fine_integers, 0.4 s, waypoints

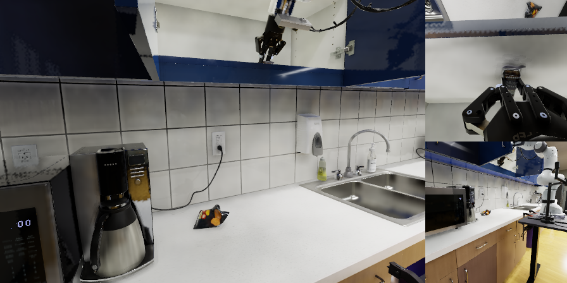R 698 -85 677, 53 0 -85, 0 100 0, 28. Camera -42 468 465, 91 -38 -13, -39 -92 -3
69802,-8468,67702,6,25864,36,2821

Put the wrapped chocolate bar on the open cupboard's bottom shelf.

70656,-8435,66141,-44,25802,-25,5
